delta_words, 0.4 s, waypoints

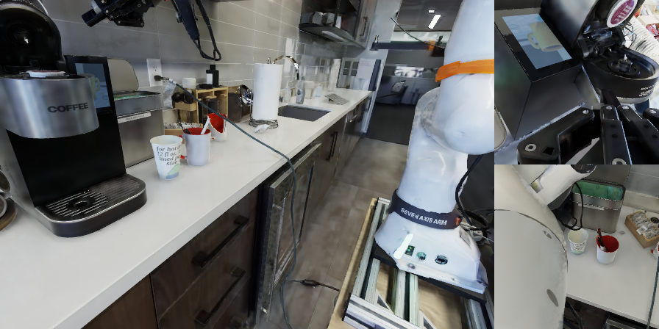R -300 -53 529, -79 55 -28, -10 -56 -82, 0. Camera 342, 2 41 91, 100 -6 0

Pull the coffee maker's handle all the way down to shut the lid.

R left 71 up 18 away 41 tipnear 10 ccw 4 tipleft 6 open 1
